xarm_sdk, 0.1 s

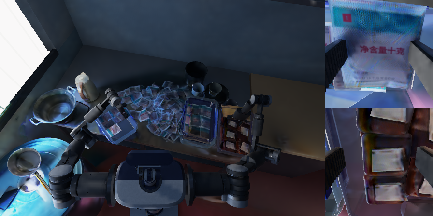R 466 -594 194, 1 0 -100, -28 -96 0, 74. L 561 235 165, 8 -9 -99, -76 -64 0, 63. Camera -128 -27 1410, 51 -3 -86, -1 -100 2
right.set_servo_cartesian([466.0, -593.6, 193.9, -179.7, -0.4, -16.3])
right.set_gripper_position(837)
left.set_servo_cartesian([561.5, 235.4, 164.7, -179.7, -6.9, -49.9])
left.set_gripper_position(721)

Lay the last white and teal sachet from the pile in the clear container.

left.set_servo_cartesian([557.8, 263.0, 108.0, -179.6, -5.5, -51.5])
left.set_gripper_position(667)
